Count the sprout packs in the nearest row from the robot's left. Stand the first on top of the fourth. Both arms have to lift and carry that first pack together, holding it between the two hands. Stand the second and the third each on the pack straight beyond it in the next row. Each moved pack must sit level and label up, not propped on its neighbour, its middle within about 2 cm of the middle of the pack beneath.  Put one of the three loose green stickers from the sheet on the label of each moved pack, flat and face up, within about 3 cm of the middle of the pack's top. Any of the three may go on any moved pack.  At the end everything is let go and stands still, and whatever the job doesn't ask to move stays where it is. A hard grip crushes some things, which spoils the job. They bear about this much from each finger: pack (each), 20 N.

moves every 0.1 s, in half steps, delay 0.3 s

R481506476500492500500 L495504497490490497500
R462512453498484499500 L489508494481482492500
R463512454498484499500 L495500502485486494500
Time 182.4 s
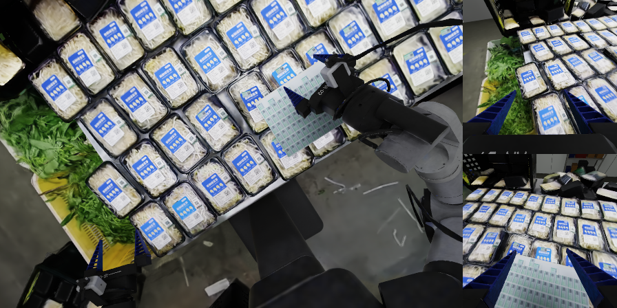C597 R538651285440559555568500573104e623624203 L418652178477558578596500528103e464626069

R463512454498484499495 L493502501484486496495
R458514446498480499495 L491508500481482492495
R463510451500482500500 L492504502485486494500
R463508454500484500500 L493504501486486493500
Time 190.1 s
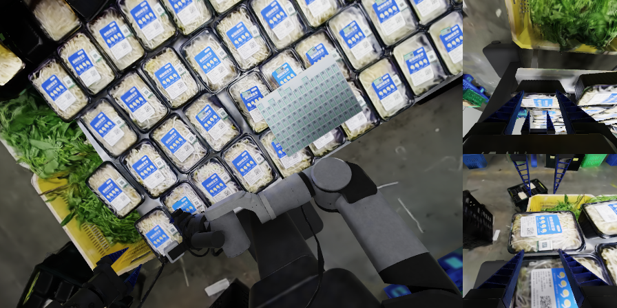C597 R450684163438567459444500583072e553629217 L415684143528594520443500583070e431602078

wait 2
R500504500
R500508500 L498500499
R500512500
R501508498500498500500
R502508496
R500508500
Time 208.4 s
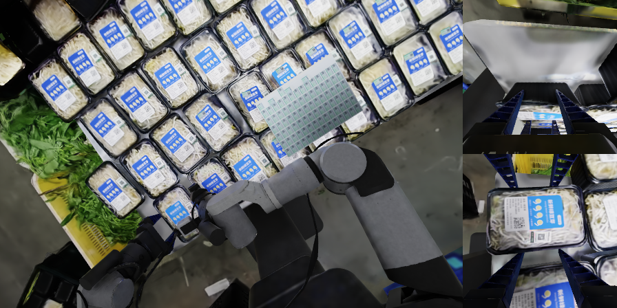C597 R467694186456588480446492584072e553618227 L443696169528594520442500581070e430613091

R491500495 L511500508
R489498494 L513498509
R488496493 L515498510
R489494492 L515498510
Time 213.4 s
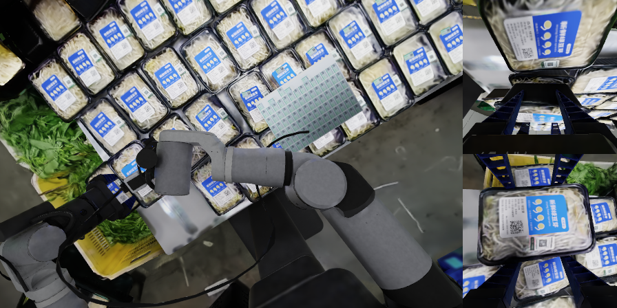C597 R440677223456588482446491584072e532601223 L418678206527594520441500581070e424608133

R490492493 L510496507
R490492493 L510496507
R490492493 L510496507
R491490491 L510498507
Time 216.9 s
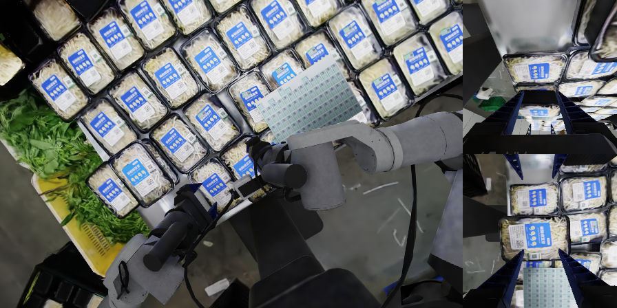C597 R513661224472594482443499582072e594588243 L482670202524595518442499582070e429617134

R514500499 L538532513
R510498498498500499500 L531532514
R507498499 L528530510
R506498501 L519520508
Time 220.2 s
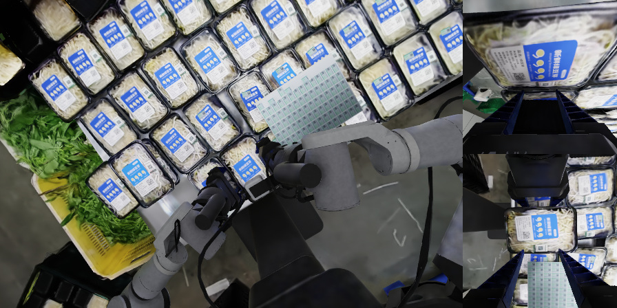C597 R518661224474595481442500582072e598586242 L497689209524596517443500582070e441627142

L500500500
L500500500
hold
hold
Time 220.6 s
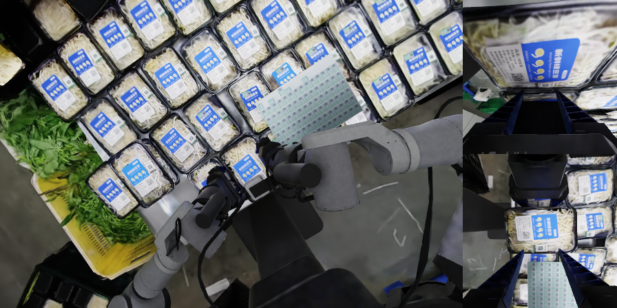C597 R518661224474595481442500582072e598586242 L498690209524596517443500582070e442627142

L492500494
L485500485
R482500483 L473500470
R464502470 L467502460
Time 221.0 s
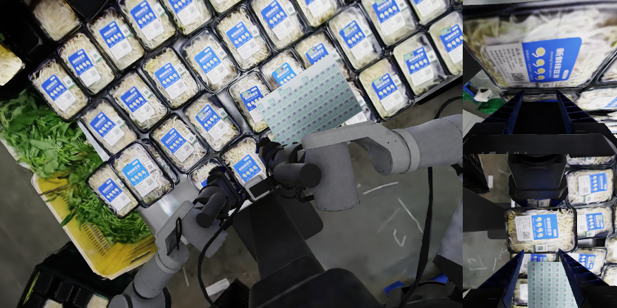C597 R518661224474595481442500582072e597586242 L498690209524596517443500582070e441627141

R451502456 L463502458
R447502454 L463500458
R446502453 L460500461
R446502456 L459500462
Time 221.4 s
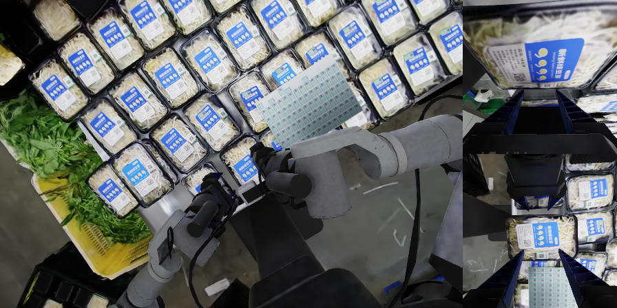C597 R512661219473595481443500582072e591589243 L491690202524596517443500582070e437626135

R451502460 L477478479e489494469
R454502462 L495456493e495496493
R465506472504500497500e447522493 L481464485
R474510481e459520492 L452486470
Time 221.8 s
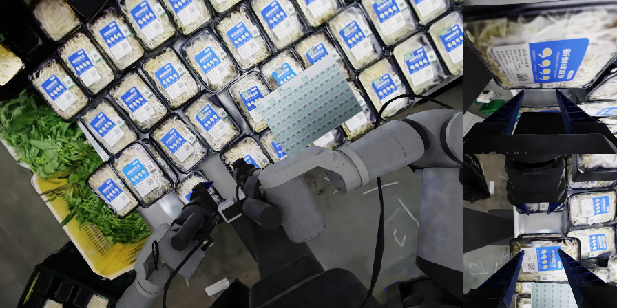C597 R502662210473594481442500582072e579593244 L485690196524596516443500582070e432624127

R476512485 L438498458
R480520487 L442496460
R480526487 L442496460
R483528489 L447498463
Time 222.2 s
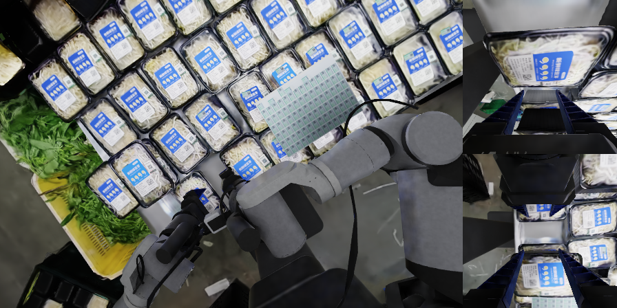C597 R495663204474595482442500582072e568597242 L477684191524596516443500582070e429620120

R490520493 L467498476
R492518494 L474498481e498492470
R489518494 L474496481e499492468
R490518493 L470498480
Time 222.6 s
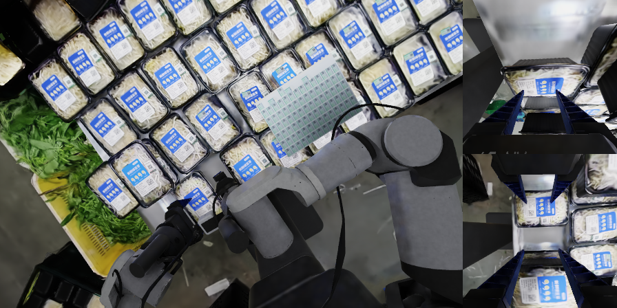C597 R492668201474595482442500582072e564600241 L467684184524596516443500582070e425614110

R492514494 L476500485
R494512494 L481500488
R495510497 L486500488
R496508498 L487500491
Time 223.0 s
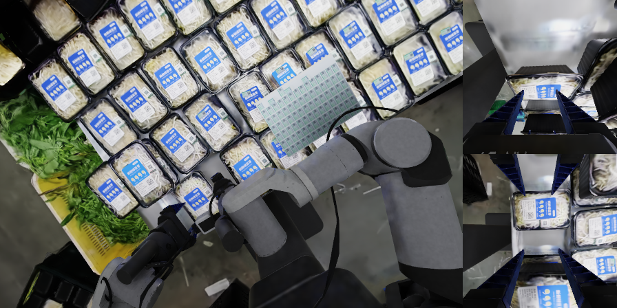C597 R490671200474595482442499582072e563601240 L462684181524596517443500582070e425612105

R496506498 L489500492
R496506498 L488500493
R496508498 L489500492
R496508498 L490500493
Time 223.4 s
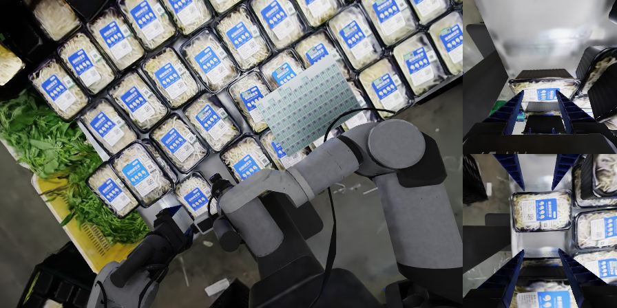C597 R489672200474595482442500582072e562602239 L460683179524596517443500582070e424611103

R498506499 L494500494
L495500497
hold
hold
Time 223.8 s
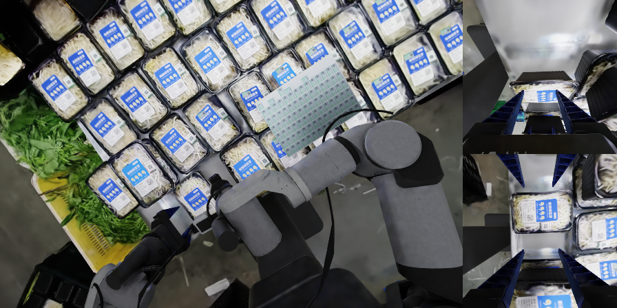C597 R488673199474595482442500582072e561603239 L458683178524596517443500582070e424610102

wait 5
R488526498 L487508500
R476554499 L476516499503500499500
R481552497 L477516497
R489554499 L492526498
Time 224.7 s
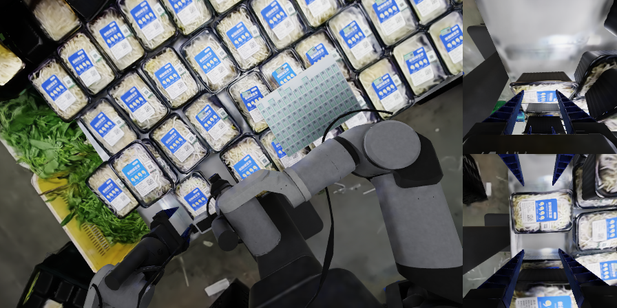C597 R487674199474595483442499582072e560604238 L457684178524596517443500582070e424609101

R493558496 L503532504
R502552496 L508530502
R497538496 L507530504
R495532497 L507532504
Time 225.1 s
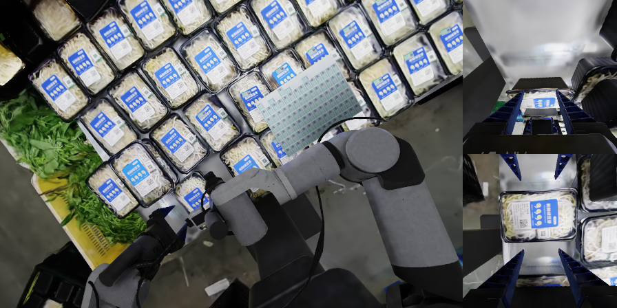C597 R484687198474595483442499582072e558609235 L454689178524595518443499582070e425610100

R496530495 L508528502
R497524496 L507522504
R496516495 L509516505
R493512496 L511512506
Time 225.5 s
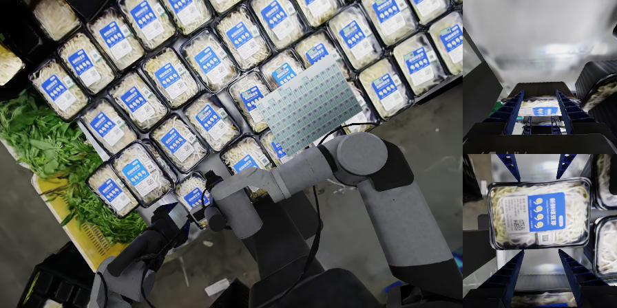C597 R483693198474595482442499582072e557612233 L455694178524595518443499582070e426614101

R493510496 L509508509
R495506497 L507506508
R494502494 L507502508
R492500494 L510500507
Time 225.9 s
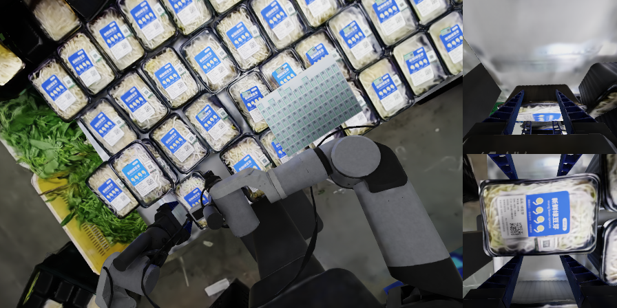C597 R481697197474595482442500582072e556614231 L457697179524595517443499582070e428616102

R489500494 L510500507
R489498494 L511498508
R491494495 L511496508
R491494495 L511496508
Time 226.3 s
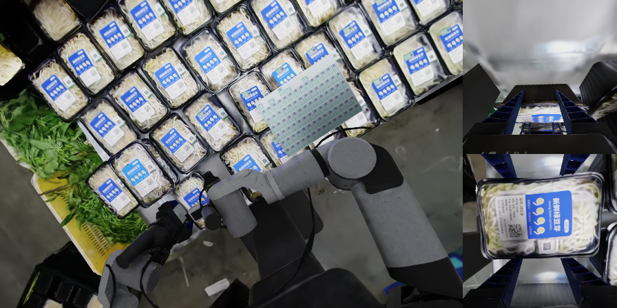C597 R481698196475595483443500582072e555615230 L457698180523596517443499582070e428617103

R491494495e502506496 L511496508
R491494495 L511496508
R492494494 L511496508
R492492494 L511496508
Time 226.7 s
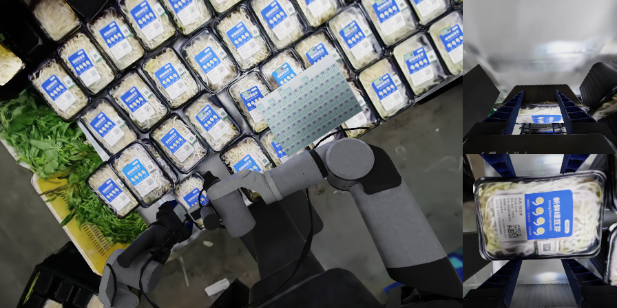C597 R481698196476596483443500582072e554615230 L457698180523596517443499582070e428617104

R492492494 L510496507
R490492493 L510496507
R489494492 L511496508
R489494492 L513496509
R492486489 L518488505
R497478485 L521480502
R497464485 L521468502
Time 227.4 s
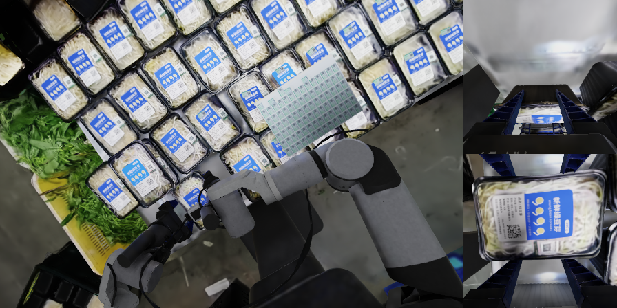C597 R481698196476596483443500582072e554616230 L457698180523596517443499582070e428617103

R495454488 L520460504
R495446493 L520452509
R496442495 L521444511
R499440502 L525442518
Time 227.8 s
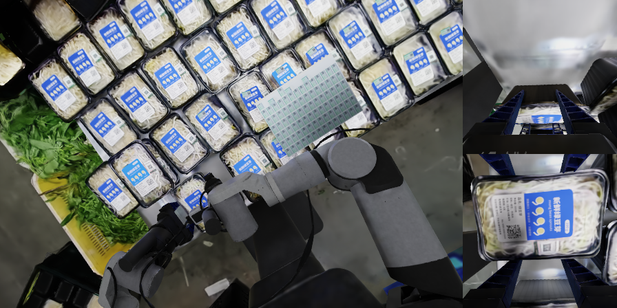C597 R482695195476596483443500582072e555615231 L459695179523596516443500582070e427616103

R504442505 L529444522
R511444510 L535446528
R515446515 L540448532
R519450519 L545450535e503516542
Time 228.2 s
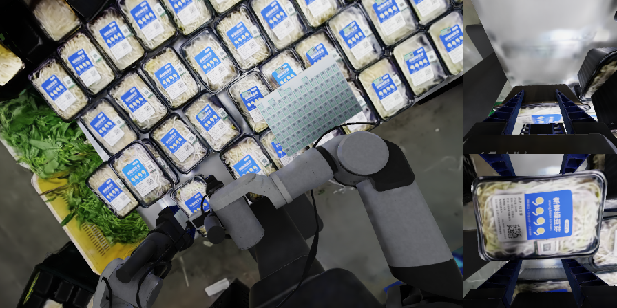C597 R485684196476596483443500582072e557610234 L462684180523596516443500582070e425613105

R519450519 L545452535e505516546
R513452523 L539454537
R507454524e526484511 L534456538
R493464530e515490506 L519466546
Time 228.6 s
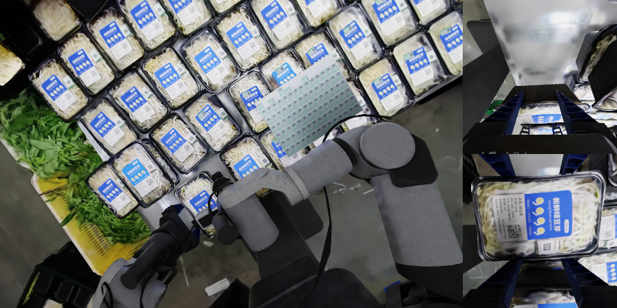C597 R491676201476596483443501582072e563605238 L468676185523596516443500582070e425614112

R480474537 L504474552
R462484546 L489484560502500496500
R452488552 L476490567
R447490553 L472494566
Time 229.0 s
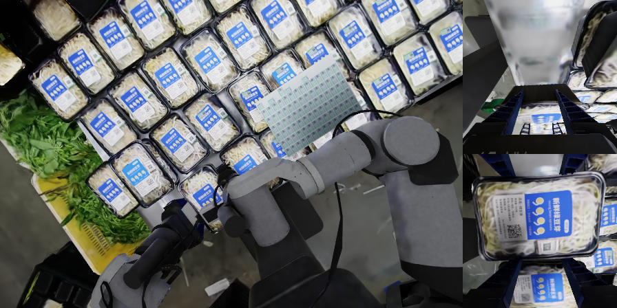C597 R493670209476596483443500582072e566602240 L469670192523596516442500582070e425614121

R445490552497498505500 L472494566
R446490551 L472494566
R446490551 L472492566504500497500
R445490552 L472492566
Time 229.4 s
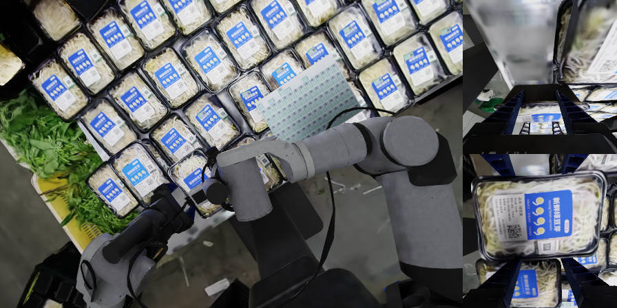C597 R486670220476596483442500582072e564600240 L463669203523596516442500582070e426613129

R447490553 L472492566
R450492553 L475494568
R451494549 L477498565501498498500
R459500544 L484504560
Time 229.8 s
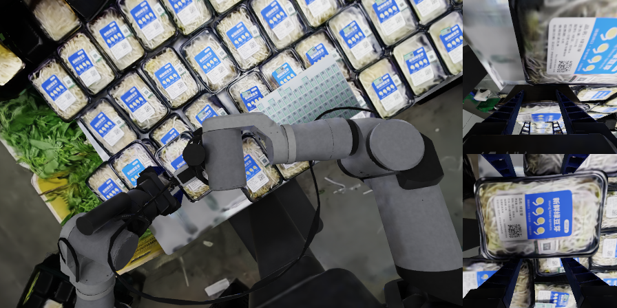C597 R477670233476595482441500581072e555599238 L453669216523596517442500581070e428611139

R464504538 L490508553
R475500518 L499504536
R479506509 L505510525
R480512508 L507516524
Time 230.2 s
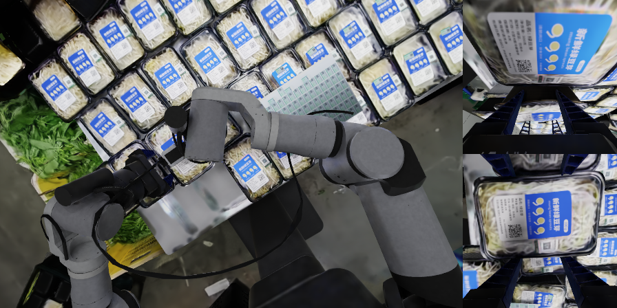C597 R471672244476596483441500581072e548597236 L448671227523596517441500581070e431609148

R484510505 L511514522
R485508499 L511510517
R485508494 L510510515
R486508493 L512510511
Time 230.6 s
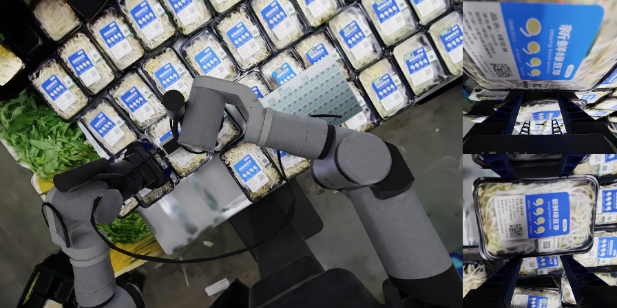C597 R470675247476595482442500581072e544598234 L446675230523596517440500580070e433609152

R488508493 L514506512
R489504492 L515502510
R487502491 L515504510
R488502489 L513506509
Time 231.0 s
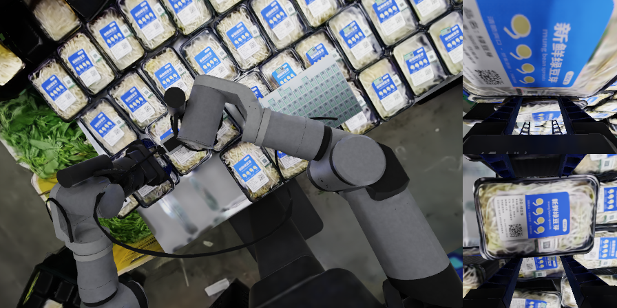C597 R469678248476595483442500581072e543599233 L446678230523596517441500580070e434610153

R488504489 L514506507
R488504489 L514506507
R488502489 L514502507
R489498490 L514500507
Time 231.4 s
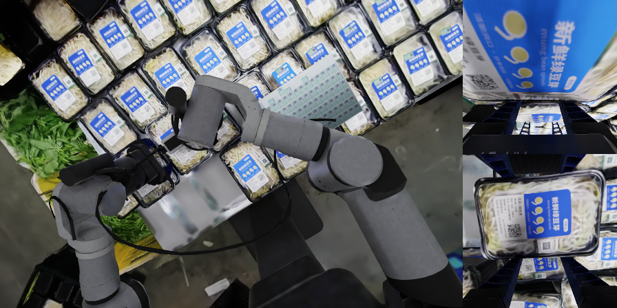C597 R469679248476595483442500581072e543599232 L446679230523596517441500580070e435610153

R489496490 L514498507
R489496490 L514498507
R489496490 L514496507
R489496490 L514496507
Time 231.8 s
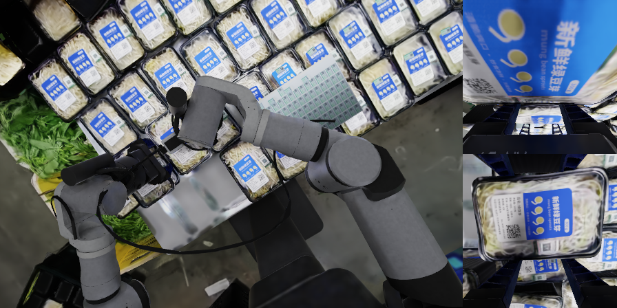C597 R469680248476595483442500582072e543600232 L446680231523596517441500580070e434610153

R489496490 L514496507
R489496490 L514496507
R497496496 L505498503
R505496503 L496498495
R504496502 L489468490
L484440487
L490450497
L492456498
L492456494
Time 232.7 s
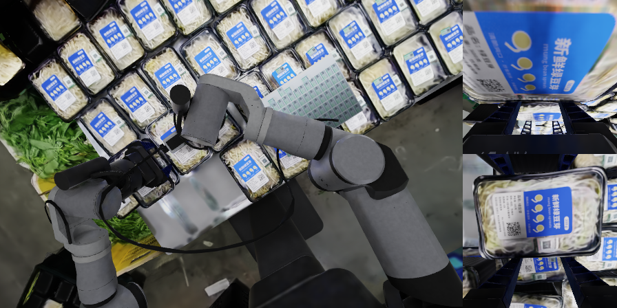C597 R470680248475595482442500581072e544600233 L445676229524596517441500581070e433609151

L488452496
L495466497
R496500495 L493478492
R490500493 L493486487
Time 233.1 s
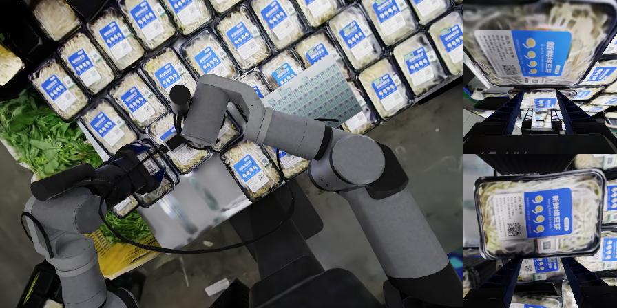C597 R470680248474595482442500581072e544600233 L442666227524595517441500581070e430606150

R489500492 L491490486
R492498498 L496496491
R494498499 L497494494
R492498498 L498494492
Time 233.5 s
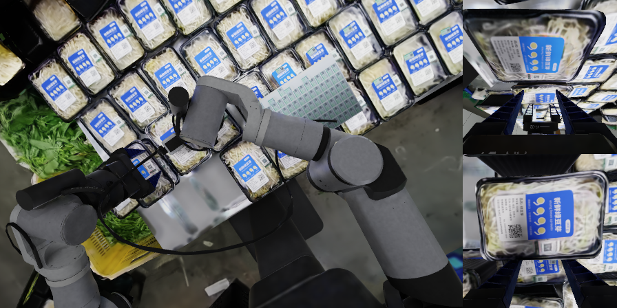C597 R468680246474595481442500581072e543600232 L440663225524595518442500581070e428604148

R491498495 L496494491e488486489
R493498496 L496496491e488486489
R493498496 L494494494
R493498496 L498494495
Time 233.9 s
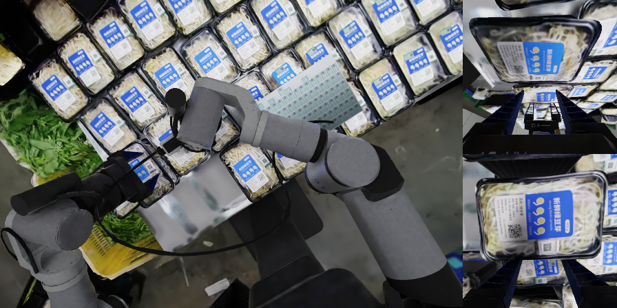C597 R467680246474595481442500581072e542600232 L440662224525595518441500581070e427603146

R494498499 L499496497
Re492490498
hold
hold
